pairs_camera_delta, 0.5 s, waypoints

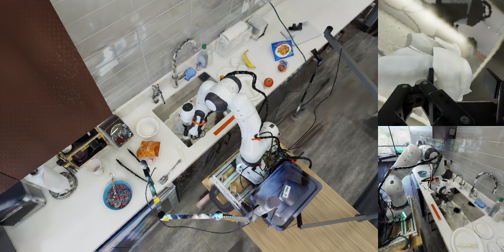R -9 38 1839, 0 46 89, -25 86 -45, 68. Camera 1713, 0 -46 -89

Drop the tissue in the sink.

position x=+1 y=-1 z=-3 rotation rx=+0.0 ry=+0.0 rz=+0.0 grip=+1
